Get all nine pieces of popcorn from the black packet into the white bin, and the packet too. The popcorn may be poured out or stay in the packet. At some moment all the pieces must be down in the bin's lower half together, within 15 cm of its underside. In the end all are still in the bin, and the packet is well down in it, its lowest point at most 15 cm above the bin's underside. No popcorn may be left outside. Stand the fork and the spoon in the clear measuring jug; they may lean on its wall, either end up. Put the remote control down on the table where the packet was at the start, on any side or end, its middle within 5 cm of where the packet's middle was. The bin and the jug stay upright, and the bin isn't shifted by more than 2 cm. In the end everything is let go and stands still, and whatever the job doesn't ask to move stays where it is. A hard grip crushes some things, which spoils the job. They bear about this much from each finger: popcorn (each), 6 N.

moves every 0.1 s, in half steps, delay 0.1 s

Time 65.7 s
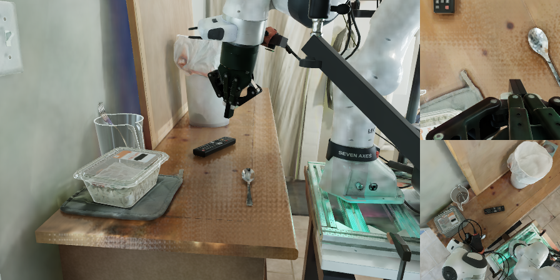C518 R511551450490595530580526446000e623452478

R506500497
R504500498
R504502501
hold
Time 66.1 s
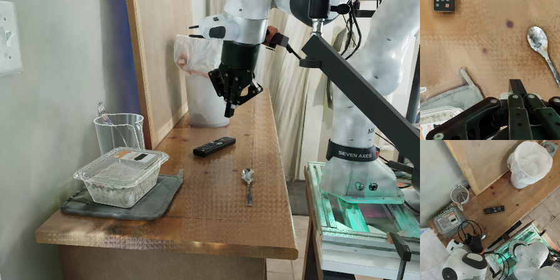C518 R511551449489595530580526446000e623452478

R504502501
R508510500494494497500
R511516497487490496500
R521532495473480497514
R525544493462472497508
R534558493449462499512
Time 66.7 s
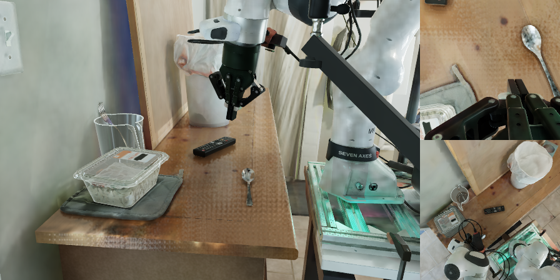C518 R513552448491596525583521449003e624452480

R542568493441454500500
R545578493436452501513
R545584493436454501507
R537586493443460502509
